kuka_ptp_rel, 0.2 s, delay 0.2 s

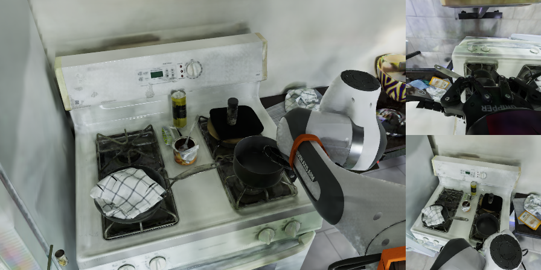R joints -33 -49 15 -151 16 115 -26, 351 -79 373, 21 -1 -98, 3 100 -1, 54. Camera -103 363 1039, 69 -25 -68, -33 -94 1

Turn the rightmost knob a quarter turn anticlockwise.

PTP_REL {A1 -0.22, A2 -0.04, A3 0.18, A4 0.02, A5 0.11, A6 -0.25, A7 -0.28}
GRIP(54.1)
